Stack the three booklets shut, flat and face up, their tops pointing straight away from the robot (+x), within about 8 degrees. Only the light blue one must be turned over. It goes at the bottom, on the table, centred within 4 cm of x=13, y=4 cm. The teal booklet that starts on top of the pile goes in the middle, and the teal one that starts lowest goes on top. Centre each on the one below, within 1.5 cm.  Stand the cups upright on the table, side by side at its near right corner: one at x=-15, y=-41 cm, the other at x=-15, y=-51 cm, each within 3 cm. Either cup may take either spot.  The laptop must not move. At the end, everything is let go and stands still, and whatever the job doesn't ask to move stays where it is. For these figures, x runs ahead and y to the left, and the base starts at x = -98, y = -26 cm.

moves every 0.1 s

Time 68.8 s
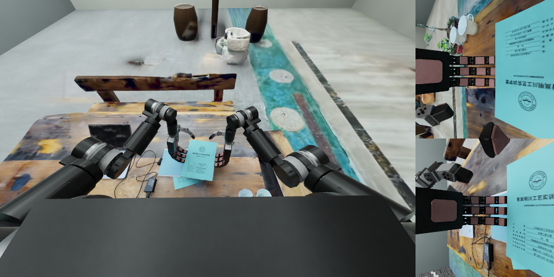C557 R502686364480557580458569440117e573621293 L473688367540557572493424564118e409619303 E500558

B504478500
B504478500
B505477500
B505477500
B505477500
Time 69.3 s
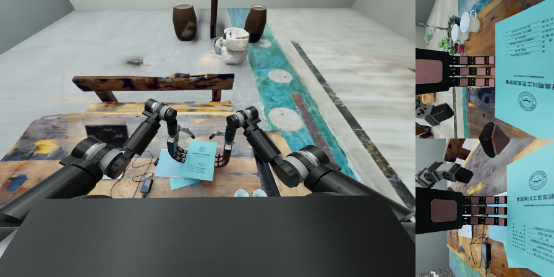C557 R502686364480557580458569440117e573621293 L473688367540557572493424564118e409619303 E500558

B505477500
B504478500
B504478500
B504478500
B505478500
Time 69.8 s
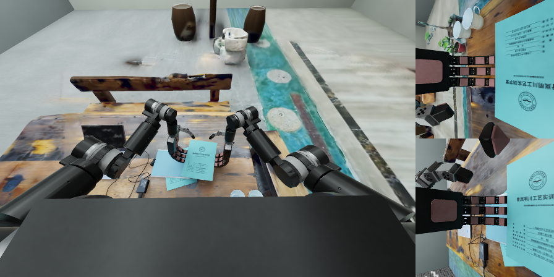C557 R502686364480557580458569440117e573621293 L473688367540557572493424564118e409619303 E500558

B505478500
B505477500
B505477500
B505477500
B504477500
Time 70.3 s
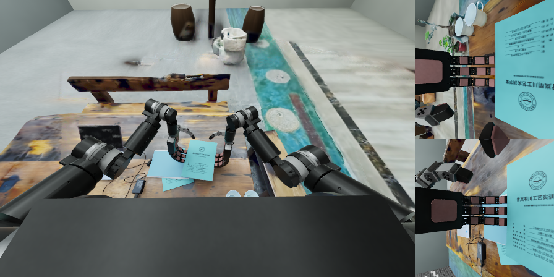C557 R502686364480557580458569440117e573621293 L473688367540557572493424564118e409619303 E500558

B504478500
B504478500
B505478500
B505478500
B505478500
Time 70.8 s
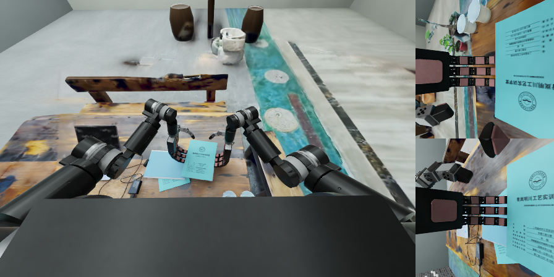C557 R502686364480557580458569440117e573621293 L473688367540557572493424564118e409619303 E500558

B505477500
B504477500
B504477500
B504477500
B505478500
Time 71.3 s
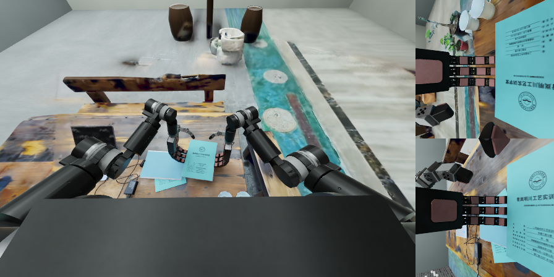C557 R502686364480557580458569440117e573621293 L473688367540557572493424564118e409619303 E500558

B505478500
B505478500
B505478500
B504478500
B504477500
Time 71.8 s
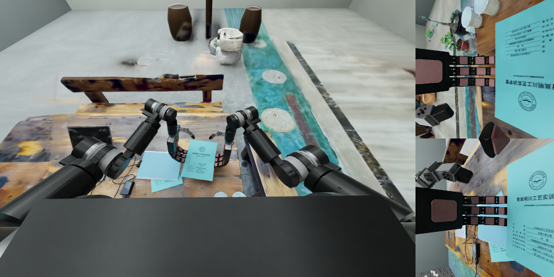C557 R502686364480557580458569440117e573621293 L473688367540557572493424564118e409619303 E500558

B504477500
B505477500
B505477500
B505478500
B505478500
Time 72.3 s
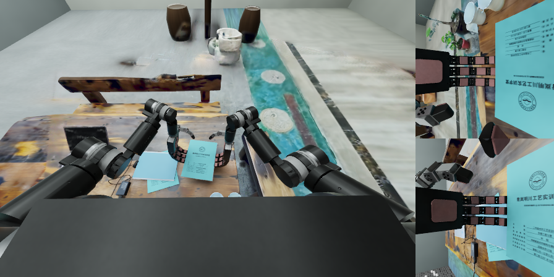C557 R502686364480557580458569440117e573621293 L473688367540557572493424564118e409619303 E500558

B504478500
B504478500
B504478500
B505477500
B505477500
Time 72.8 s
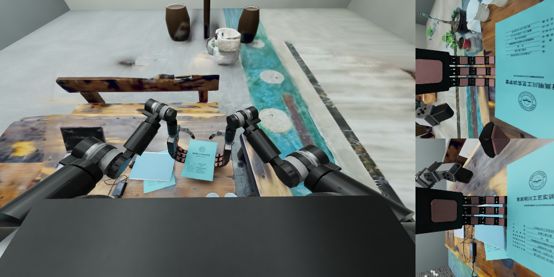C557 R502686364480557580458569440117e573621293 L473688367540557572493424564118e408619303 E500558

B504482500
B504487500
B503492500
B503496500
hold
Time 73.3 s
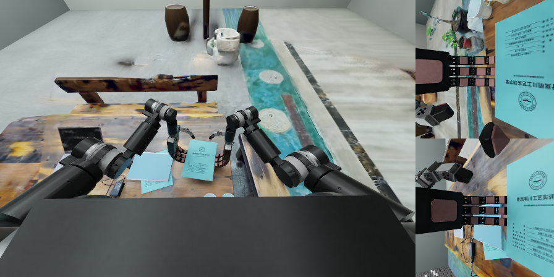C557 R502686364480557580458569440117e574621293 L473688367540557572493424564118e409619303 E500558

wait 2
R504502498 L506502498
R509505497500499501500 L510505497500500499500
R511507497 L511507496
R511507497 L511507496500499499500
R511507497 L512507496
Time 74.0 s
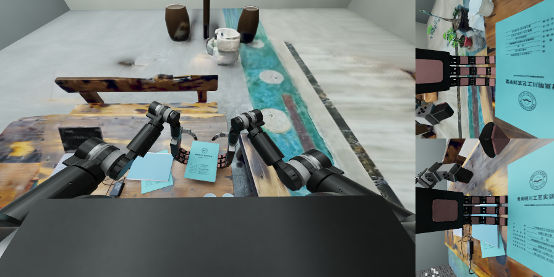C557 R507689363478557580458568440117e578625290 L477691365540556572491424564118e412619302 E500558

R509506497500499500500 L510506496
R509506497 L509506496500500499500
R510507497 L510507497
R511507497 L510507496
R511507497500499501500 L510506496500499499500
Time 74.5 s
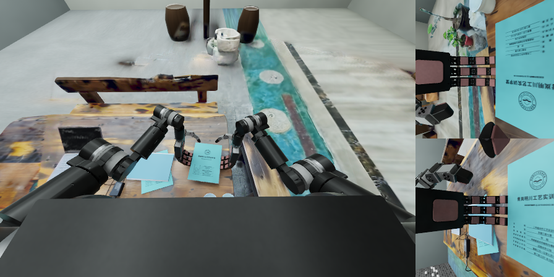C557 R513693361477556579459568440117e582629288 L482695364540556573490424564118e415619300 E500558

R511507497 L510507497
R511507497 L510507497
R507504498 L506504498
R507505498e510503501 L506504498
R509506498e512504500 L509506497500499499500
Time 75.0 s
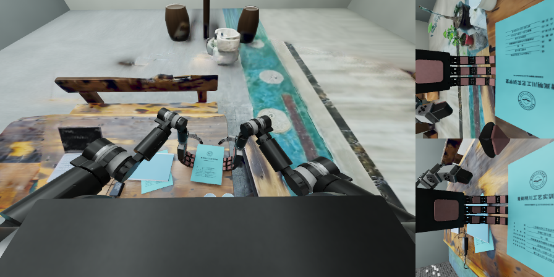C557 R517696359477556579459568439117e587632286 L486698362540556573489424564118e418618299 E500558

R512507498 L510507496
R511507497500499500500 L510508496
R511507497 L510507497
R511507498 L510506497500500499500
R507505498 L506504498
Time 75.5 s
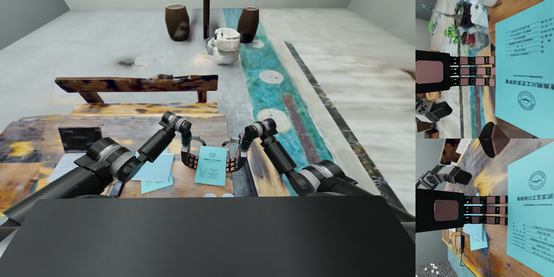C557 R524699358476556579460568439117e592635284 L491702361540555573488424564118e423617298 E500558

R508501498500498500500 L506501496499499499500
R511500498500497500500 L510500494499497499500
R513501498500498500500 L512500494500497499500
R513501497500497500500 L512500493500498499500
R514500497 L511500493500497499500
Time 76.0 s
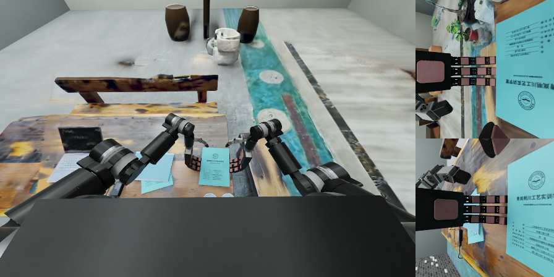C557 R530699357472556578463568437117e598637283 L496702358537555575483425564118e425617296 E500558

R511500498500498500500 L509500495
R511501498500497500500 L509500494500498499500
R513500498500497500500 L510499493
R513500498 L511500493500498499500
R513501498500498500500 L511500493500497499500
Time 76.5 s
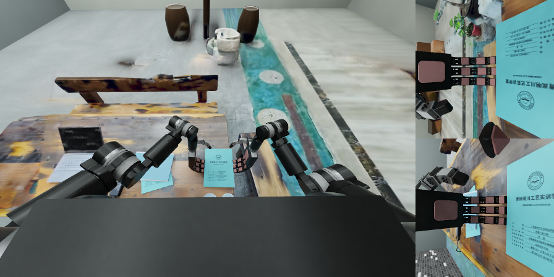C557 R537700355468556576466569435117e603638282 L501702354534554577479425562117e428618294 E500558

R513501497500497500500 L511500493499497499500
R511500498500498500500 L509500495e502499501
R510504499 L506500497500499499500
R510507500 L504501500501500498500
R507505500 L503501500
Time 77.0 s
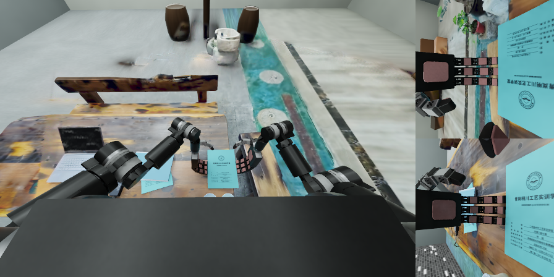C557 R542701354466556575468569435117e608639281 L505702353534553577476425562117e428618293 E500558

R508502500 L495500500
R511501500 L490500500
R508501500 L492501500
R503489500 L496491500
R502477500 L498482500
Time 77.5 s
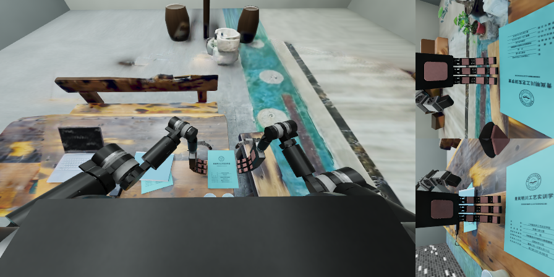C557 R546698354466557575468568434117e610639281 L501699352534554577475426562117e425621293 E500558

R503474502 L498479501
R503475502 L498479500
R501486501 L499488500
R500497501 L500498501
hold
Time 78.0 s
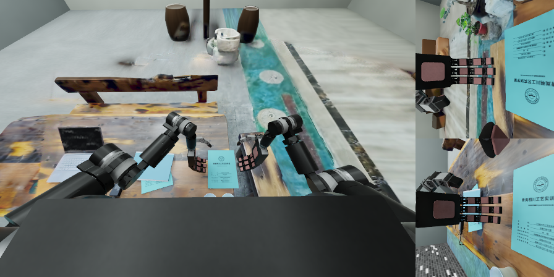C557 R546690354466556575468568434117e611638282 L501692353534553577475426562117e422621294 E500558

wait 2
B502503500
B502508500
B502513500
B502517500
B502520500
B502521500
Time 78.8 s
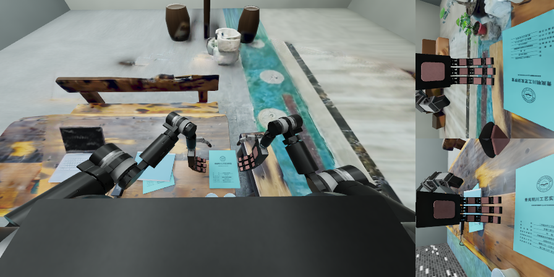C557 R546690354466556575468568435117e611638283 L501692353534553577475426562117e423621294 E500558

B502522500
B502522500
B503523500
B503523500
B503523500
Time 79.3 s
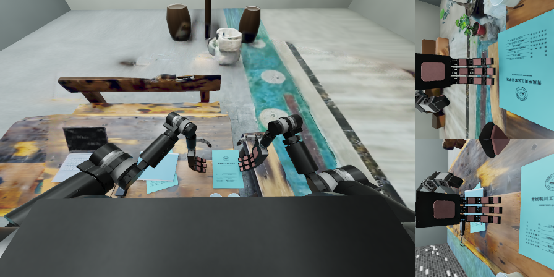C557 R546690354466556575468568435117e611638282 L501692353534553577475426562117e423621294 E500558

B503523500
B502522500
B502522500
B502522500
B502522500
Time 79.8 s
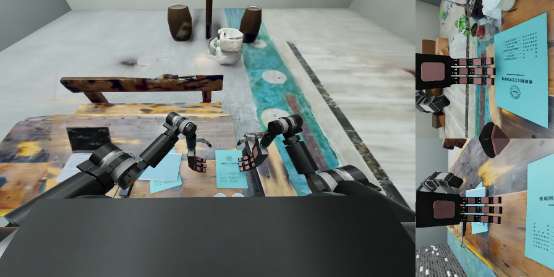C557 R546690354466556575468568435117e611638283 L501692353534553577475426562117e423621294 E500558

B503522500
B503522500
B503523500
B503523500
B502523500
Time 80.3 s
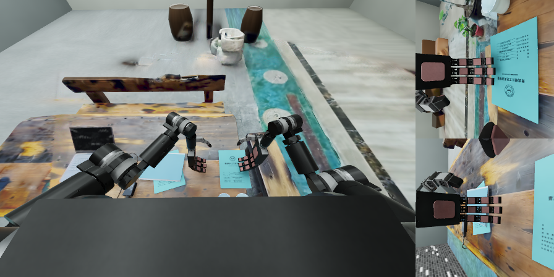C557 R546690354466556575468568435117e611638283 L501692353534553577475426562117e423621294 E500558

B502523500
B502522500
B502522500
B502522500
B503522500
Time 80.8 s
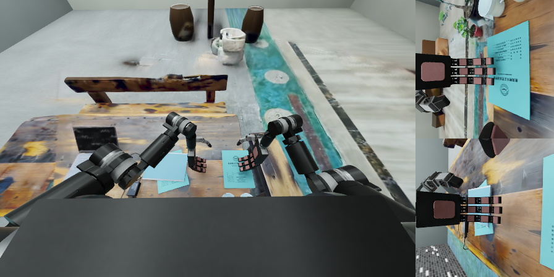C557 R546690354466556575468568435117e611638283 L501692353534553577475426562117e423621294 E500558

B503522500
B503522500
B503523500
B502523500
B502523500
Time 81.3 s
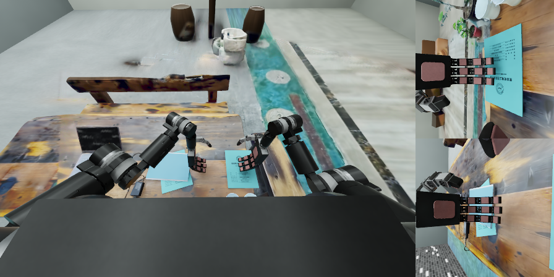C557 R546690354466556575468568435117e611638283 L501692353534553577475426562117e423621294 E500558

B502523500
B502522500
B503522500
B503522500
B503522500
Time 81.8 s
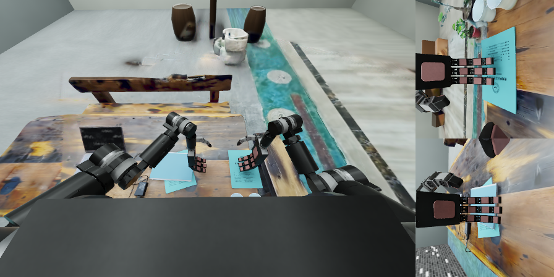C557 R546690354466556575468568435117e611638282 L501692353534553577475426562117e423621294 E500558

B503522500
B502522500
B502522500
B502523500
B502523500
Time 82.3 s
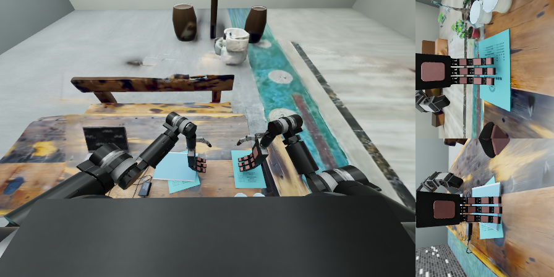C557 R546690354466556575468568435117e611638283 L501692353534553577475426562117e423621294 E500558

B503523500
B503523500
B503522500
B503522500
B502522500
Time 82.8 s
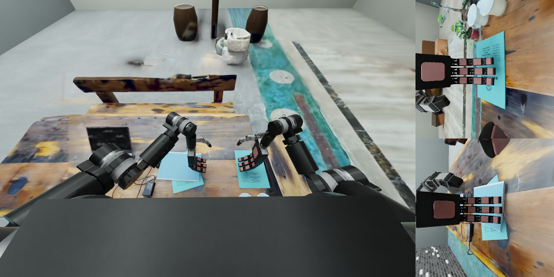C557 R546690354466556575468568435117e611638283 L501692353534553577475426562117e423621294 E500558

B502522500
B502522500
B502523500
B503523500
B503523500
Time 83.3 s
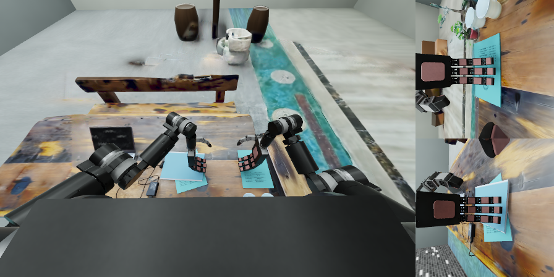C557 R546690354466556575468568435117e611638283 L501692353534553577475426562117e423621294 E500558

B503518500
B502512500
B502508500
B502505500
hold
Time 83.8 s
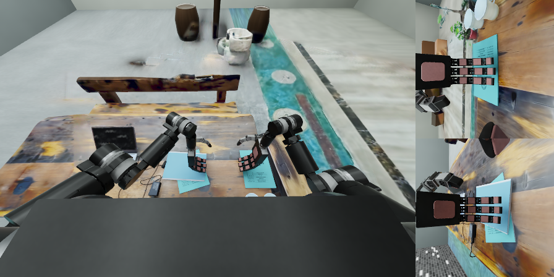C557 R546690354466556575468568435117e611638282 L501692353534553577475426562117e422621294 E500558

hold
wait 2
L481499508501501503500e493502503
L439496526502503510500e476505509
L407492538503503515500e464506513
L421491530503501512500e469505509
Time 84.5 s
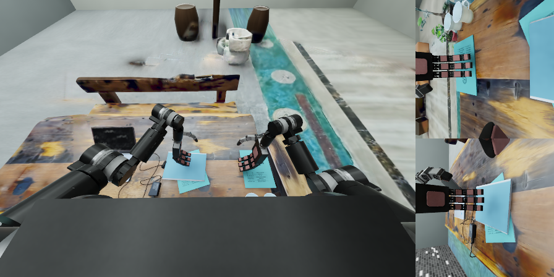C557 R546690354466556575468568435117e611638283 L474690363529556578490421560117e414623297 E500558

L467496512501500504500e486503503
L494500502
hold
hold
hold
L481506511500500503500e496498504
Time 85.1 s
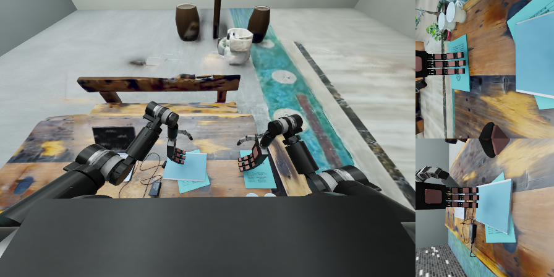C557 R546690354466556575468568435117e611638283 L469689365528556578492420560117e410623298 E500558

L437516530500500510500e485493512
L405520538499501515500e477490517
L422515527498501512500e482491513
L465506511499499505500e492495506
L495500502
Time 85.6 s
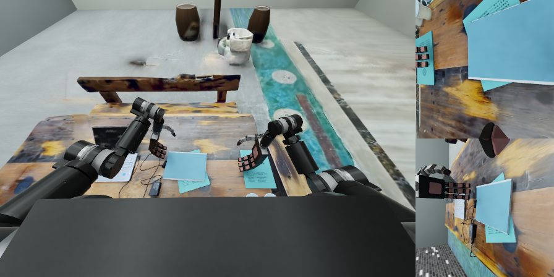C557 R546690354466556575468568435117e611638283 L437696378519561577507421561117e402620304 E500558

hold
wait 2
R494500502e495499502
R478501508499502500500e480495508
R458502514498504499500e462489515
R441501513498505498500e447482518
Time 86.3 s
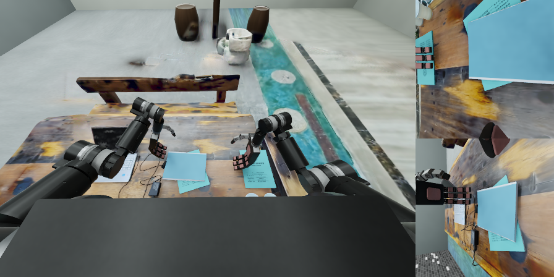C557 R537691358470558576466568435117e602635286 L437696378519561577507421561117e402620304 E500558

R433500507499504496500e440477515
R430500498499501494500e437472512
R434498490500499493500e439469506
R444497486501499493500e448472501
R457498485501498494500e459476498
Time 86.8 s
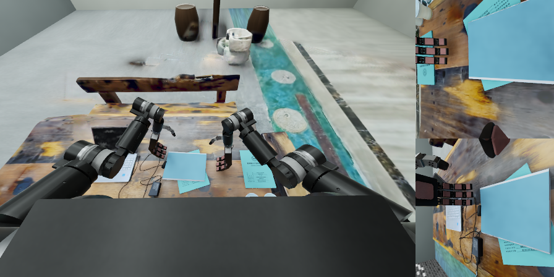C557 R502691356480561576472571436117e570620292 L437696378519561577507421561117e402620304 E500558

R476498490501498496500e477486497
R491499496e492495498
hold
hold
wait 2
R499503500 L500507500
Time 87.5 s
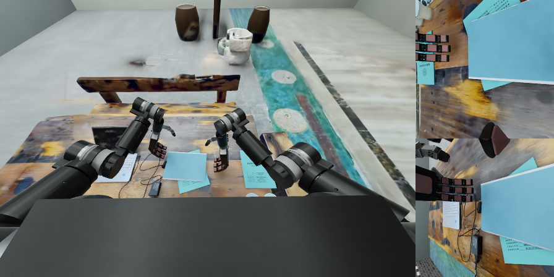C557 R498691355481561577475572436117e564617291 L437697378519561577507421561117e402620304 E500558

R499505500 L500513500
R499505500 L500514500
R499506501 L499513500
R500506501 L499513500
R500506500 L500514501
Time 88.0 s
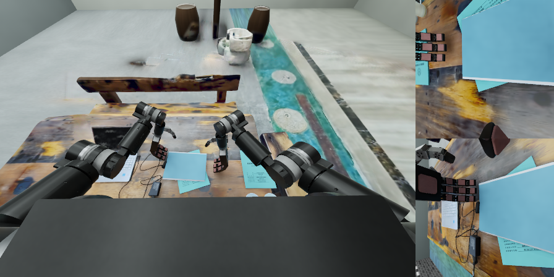C557 R497694355481561577475572436117e564616291 L436703379519561577507421561117e404620303 E500558

R499506500 L500514501500501501500
R499504500 L500508500
L500502499
hold
L506500500
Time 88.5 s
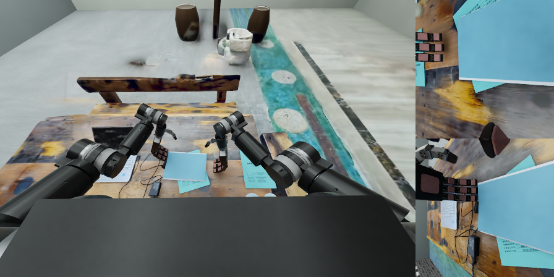C557 R497696355481561577475572436117e563616291 L437707379519561577508421561117e405619304 E500558

L512500499499500499500
L514499499
L514499499500500499500
L508500499
L508500499
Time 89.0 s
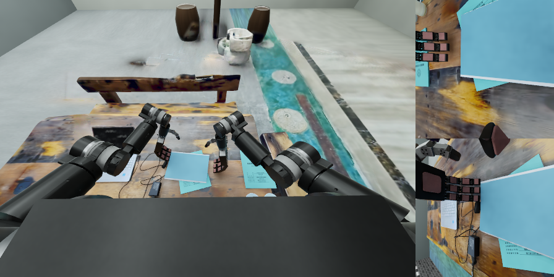C556 R497696355481561577475572436117e563616291 L443707378519562576507422562117e409616305 E500558

L511499500500500499500
L511499500
L510500499500500499500
L510500499
L507500499
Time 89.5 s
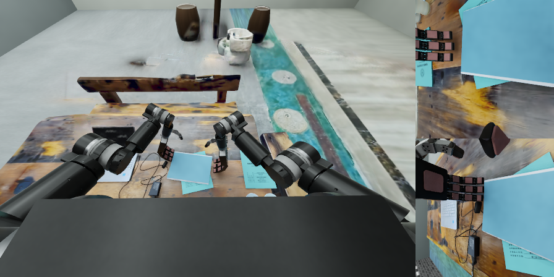C556 R497696355481561577475572436117e563616291 L448707378520561576506422562117e413614305 E500558

L503499500
hold
L500499500500500501500
L499498500500500503500
R500500500 L498496499
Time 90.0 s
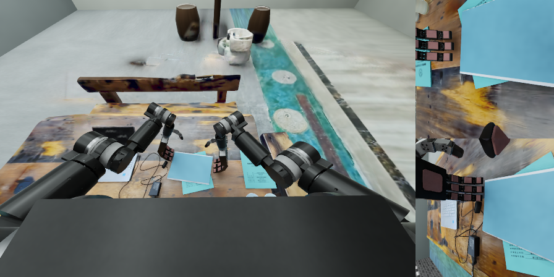C556 R497696355481561577475572436117e563616291 L448706378519562576507422562117e414613306 E500558

R500499500 L498495497
L498497497
L499497498
R500499500 L499497498
L499497497
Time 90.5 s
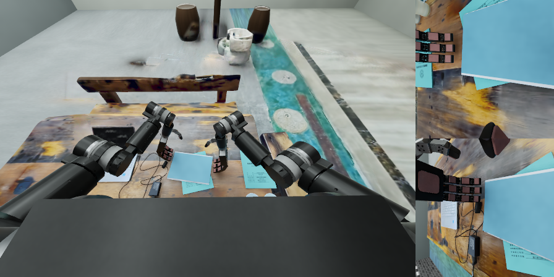C557 R497695355481561577475572436117e563616291 L447703376519562576508422562117e412616304 E500558

L499497498
L499498498
L499498498
R500499500 L499499499
L499499499
